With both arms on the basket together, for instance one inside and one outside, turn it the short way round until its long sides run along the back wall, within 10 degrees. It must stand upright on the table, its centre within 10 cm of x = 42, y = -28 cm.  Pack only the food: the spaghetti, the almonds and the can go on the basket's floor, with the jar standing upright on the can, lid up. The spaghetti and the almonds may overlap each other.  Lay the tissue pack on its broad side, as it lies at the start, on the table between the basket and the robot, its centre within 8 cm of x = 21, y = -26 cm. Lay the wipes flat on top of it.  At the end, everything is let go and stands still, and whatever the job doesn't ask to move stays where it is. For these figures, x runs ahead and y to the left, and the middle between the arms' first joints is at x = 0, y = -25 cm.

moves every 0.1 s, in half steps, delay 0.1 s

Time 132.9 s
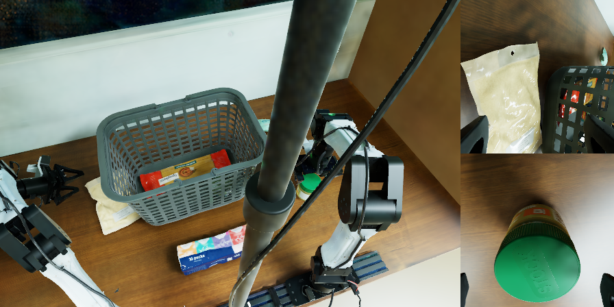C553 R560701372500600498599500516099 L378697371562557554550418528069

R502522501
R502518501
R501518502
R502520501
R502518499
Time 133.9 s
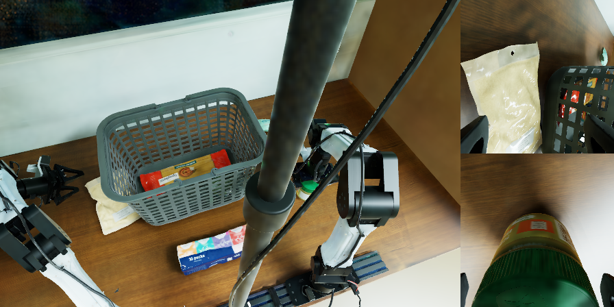C553 R560709372500600498599500516099 L378697371562557554550418528069

hold
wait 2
R501500502500502500494
R502502501500500500494
R499500502500500500488
R499500502500500500488
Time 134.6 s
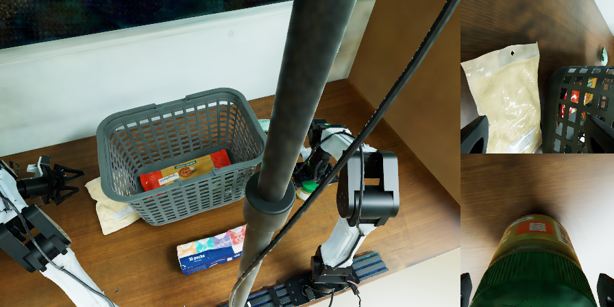C553 R560709372500600498599500516089 L378697371562557554550418528069

R500500500500500500488
R500498500500500500488
R499498502500500500488
R499498502500500500488
R499498502500500500488
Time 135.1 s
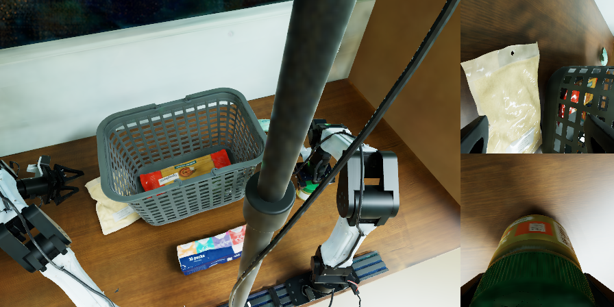C553 R560709372500600498599500516067 L378697371562557554550418528069

R499498502500500500488
R499498502500500500494
R499498502500500500494
R499498502500500500494
R499498502500500500504
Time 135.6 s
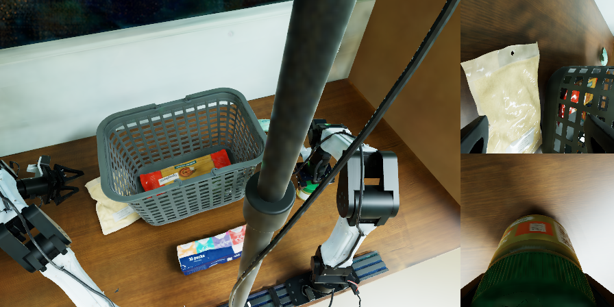C553 R560709372500600498599500516067 L378697371562557554550418528070

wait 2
R499498504
hold
R496462486495500503500
R494426471489502503500
R482386489505502505500
R474360519527502508500
R463342533542502512500
R451338532548502514500
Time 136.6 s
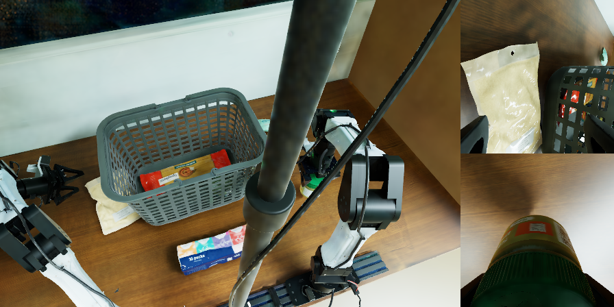C553 R560690370500600496599501516067 L378697371562557554550418528070

R445342526547502518500
R443346519546502520500
R444344515546504521500
R443342511546504521500
R439342510545506523500
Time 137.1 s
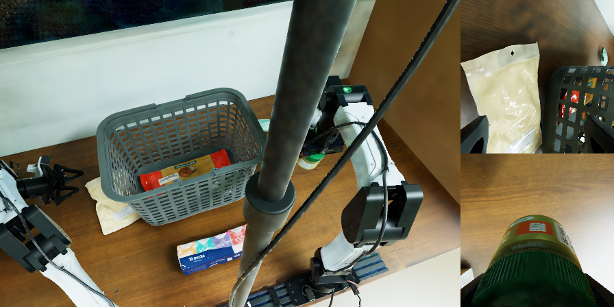C553 R552661375493597523599503516067 L378697371562557554550418528070

R436342507545508525500
R425350501542510527500
R415356499540512528500
R410392495528512527500
R414426494518514524500
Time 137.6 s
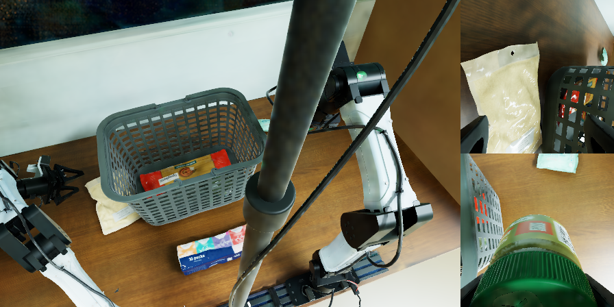C553 R536632378481585550598512517067 L378697371562557554550418528070

R420452496511514520500
R447466495508514515500
R446474491507512512500
R437478488505510512500
R418480487503506511500
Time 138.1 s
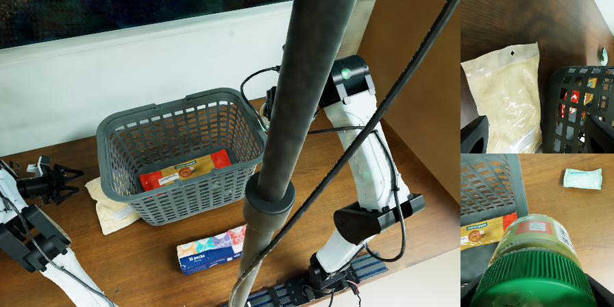C553 R521628377476582553597518516067 L378697371562557554550418528070

R440484491503508511500
R444496492500506508500
R441502489498506508500
R426508489496502507500
R443508490496502507500
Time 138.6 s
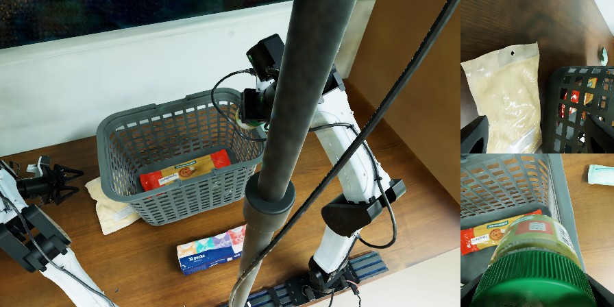C553 R506630376473583549596521517067 L378697371562557554550418528070

R450518494495502505500
R450524494493502502500
R439536495489500501500
R449530498491500502500
R458536502489500501500
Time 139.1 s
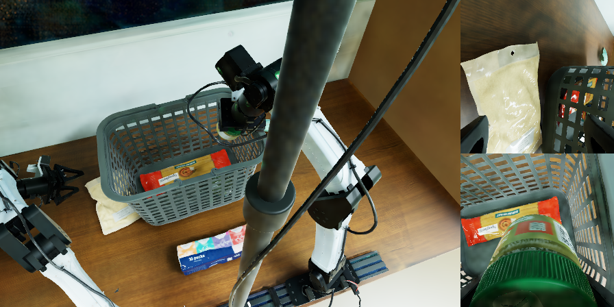C553 R495640375476589540597519517067 L378697371562557554550418528070

R460538501489500501500
R454550501485498500500
R457544498487496501500
R463552498484496498500
R468558495482496497500
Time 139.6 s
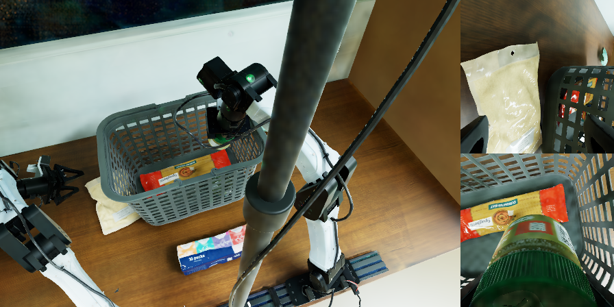C553 R489651378481593532598515516067 L378697371562557554550418528070

R468572495479496494500
R473560492483496495500
R480568490479498492500
R485572487477498491500
R488584484474498488500
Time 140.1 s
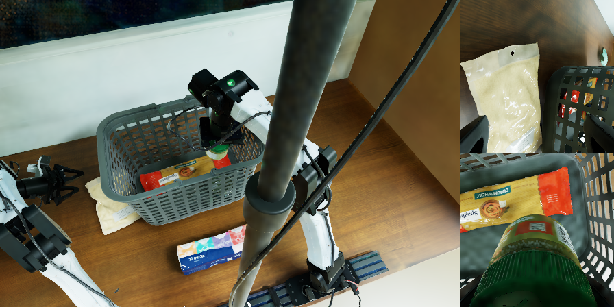C553 R486664379487597520598510515067 L378697371562557554550418528070

R490566485479498492500
R495564482479498492500
R500566479479498492500
R501560482481498493500
R503564482483498493500
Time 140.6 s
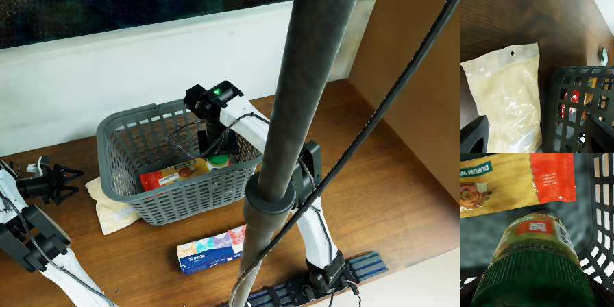C553 R486679377496600507599503515067 L378697371562557554550418528070

R502556484487498494500
R503546482488498497500
R502538484492498498500
R502534486492498500500
R504530487494498500500
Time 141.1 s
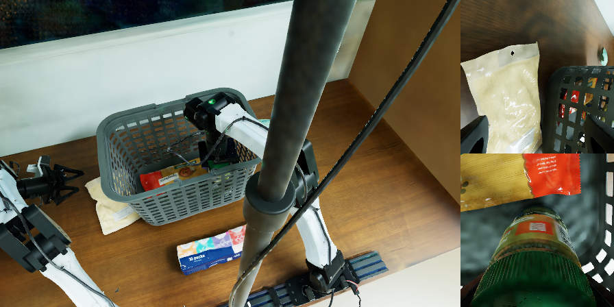C553 R487688375501600501599499515067 L378697371562557554550418528070

R504524487
R502520484494498500500
R502512484
R501512488
R502516486
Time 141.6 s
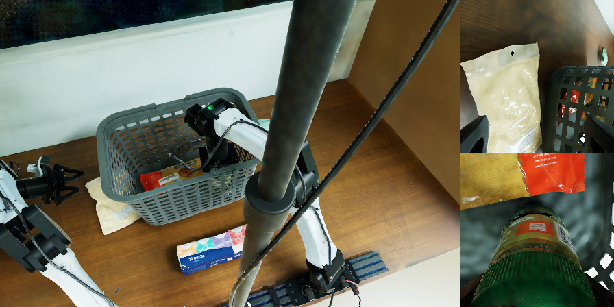C553 R488693375502600500599498515067 L378697371562557554550418528070

R501508488
R502504486
R501504488
R502504486
R501504488
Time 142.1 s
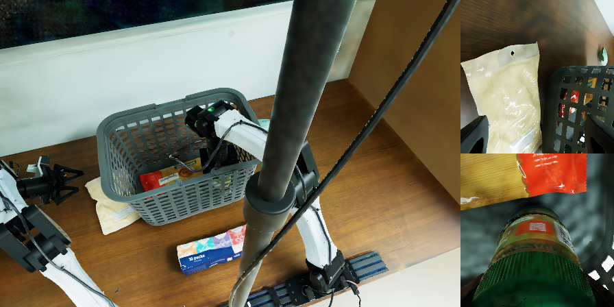C553 R488694375502600500599498515067 L378697371562557554550418528070

R501504488
R501502488
R501502490
R501502490
R500502492
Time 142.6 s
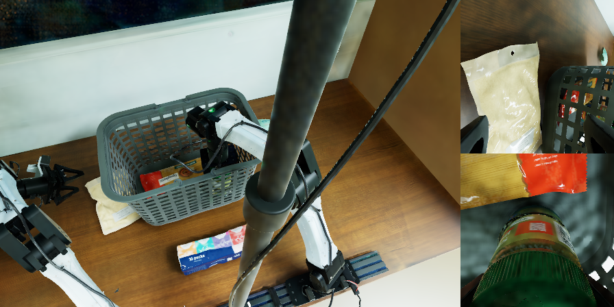C553 R488694374501600501599499516067 L378697371562557554550418528070

R500502492
R499502496
R497502495
R499502496
R499502496
hold
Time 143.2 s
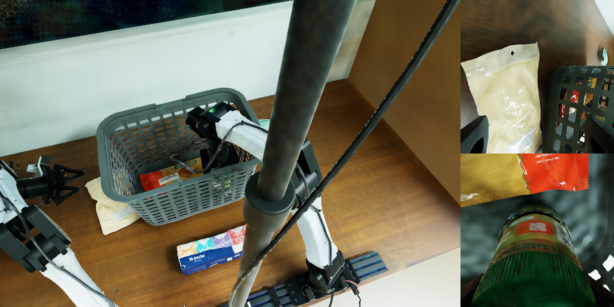C553 R488694374500600499599500516067 L378697371562557554550418528070

hold
hold
hold
R500500500501500498523
R499500502501500498523
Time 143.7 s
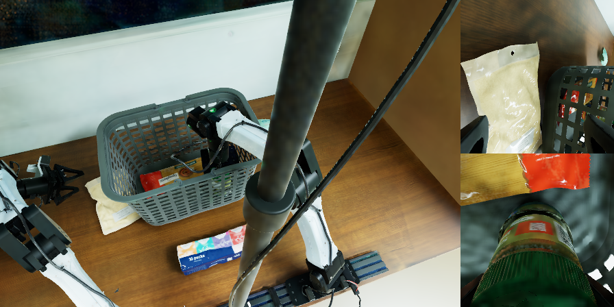C553 R488694373500600498599500516076 L378697371562557554550418528070

R499498504503500497514
R498496508
R498496508
R496496507
R495496509
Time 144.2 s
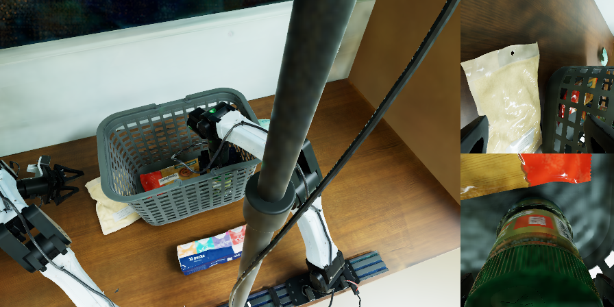C553 R488694372500600497599500516089 L378697371562557554550418528070

R497496510
R500496508
R502498507
hold
hold
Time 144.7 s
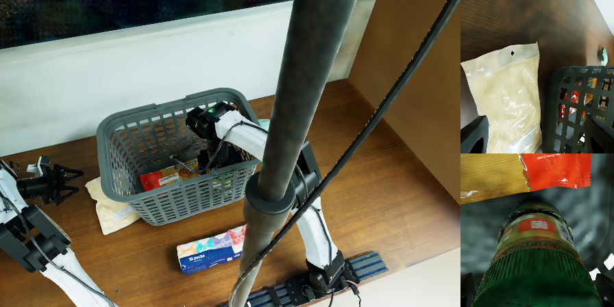C553 R488694374501600499599499516089 L378697371562557554550418528070

hold
hold
R498468501
R497436503
R488410520514500510500
R480404532529498516500
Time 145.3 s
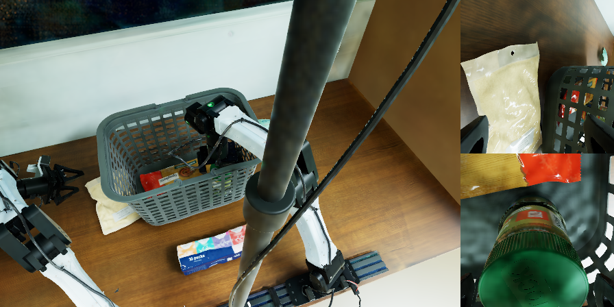C553 R487686374501600500599499516089 L378697371562557554550418528070

R482414534535496516500
R485410531541494518500
R491382523547492518500
R502352515550490514500
R513334512549490512500
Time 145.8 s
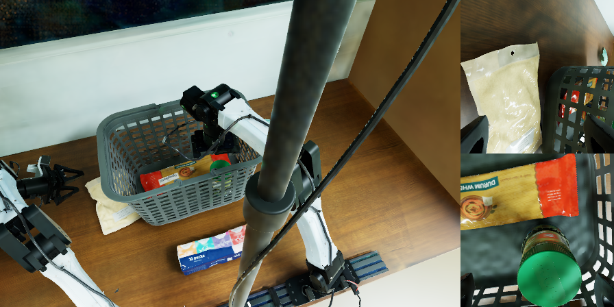C553 R483671381492597522598504518089 L378697371562557554550418528070

R524332511549488510500
R552350521546488507500
R577364528543488504500
R593404533533488501500
R603436540527490501500
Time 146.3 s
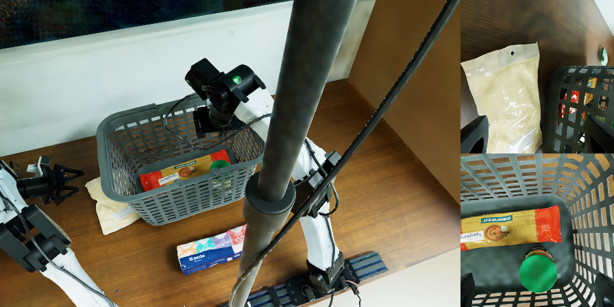C553 R490646385484588546597505524089 L378697371562557554550418528070

R603466534520488497500
R592502526512484493500
R579524523508482494500
R565532512504480495500
R540538505501482496500
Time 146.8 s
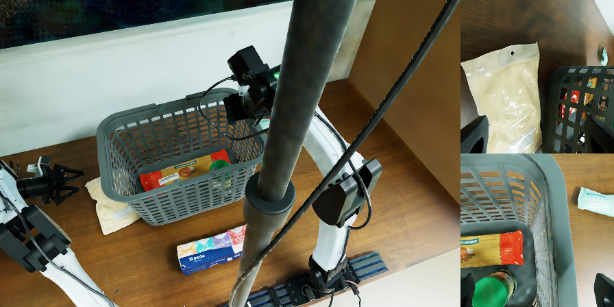C553 R508647395485583554596500526089 L378697371562557554550418528070

R517536499502484501500
R505534495502488501500
R506528493499490502500
R507518496501492502500
R508506494501494504500
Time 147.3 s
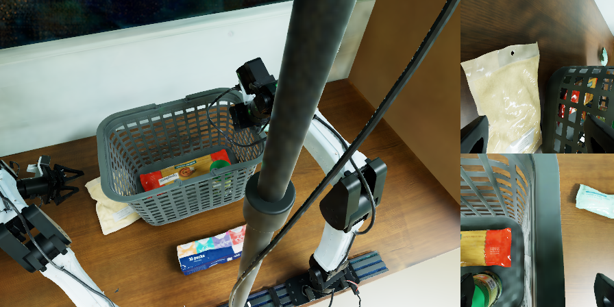C553 R509656397484583553595498531089 L378697371562557554550418528070

R509502492503494505500
R508502494503496505500
R509506492501496504500
R508508494501496504500
R508508494503496505500
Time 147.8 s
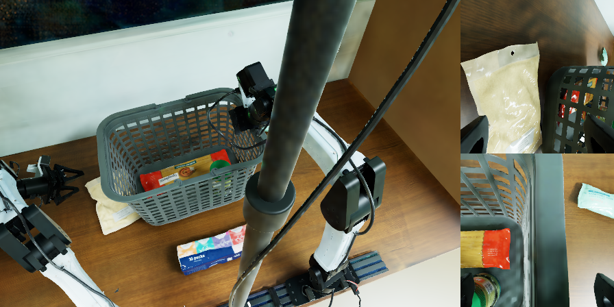C553 R509659398484583553595498531089 L378697371562557554550418528070

R509502492501496504500
R509494490501496502500
R509488490503496505500
R509488490503496505500
R509490490503496505500
R509490490503496503500
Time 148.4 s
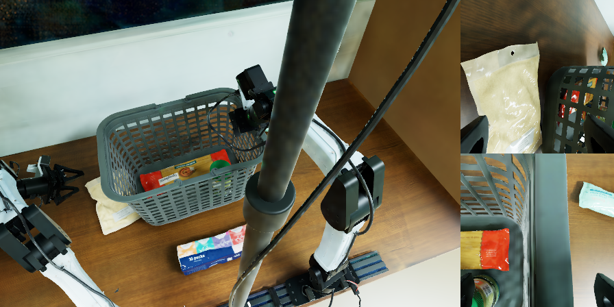C553 R509660398484583553595499531089 L378697371562557554550418528070

R506488493
R501494496
hold
R501504498
hold
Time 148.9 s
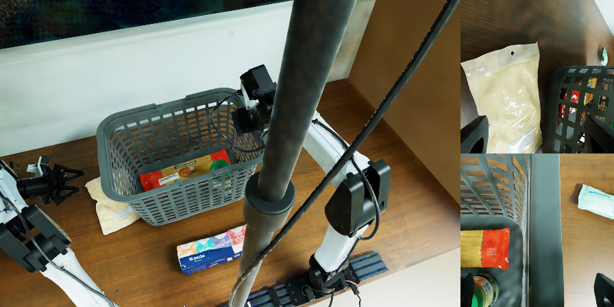C553 R510659397482582554595499533089 L378697371562557554550418528070

hold
hold
R500500500500500500494 L489526509510494488500
R500498500500500500494 L480548517519490478500
R500500500500500500488 L490548514515490475500
R500498500500500500488 L488554507511488468500
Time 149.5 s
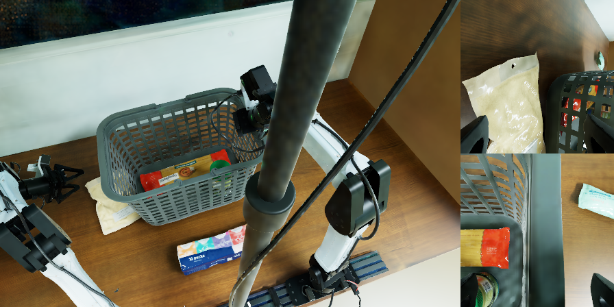C553 R510659397482582554595499533080 L377702374563550560547415522070

R500500500500500500488 L484544506513488470500
R500500500500500500488 L481540507514488473500
R500500500500500500488 L484538504512488474500
R500500500500500500488 L490526499506490479500
R500500500500500500488 L495520496501492482500
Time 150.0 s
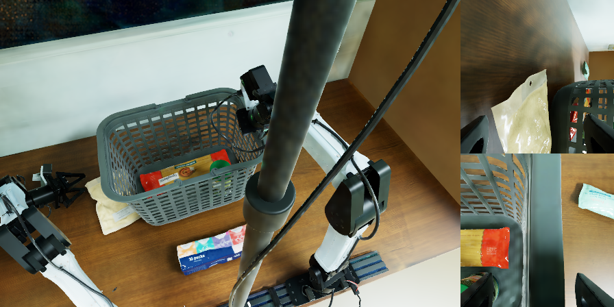C553 R510659397482582554595499533056 L374709377564537567536408516070

R500500500500500500488 L497520497500494485500
R500500500500500500488 L499526496499494487500
R500500500500500500488 L501532496499496489500
R500500500500500500488 L504530495497496489500
R500500500500500500488 L501524498499496489500
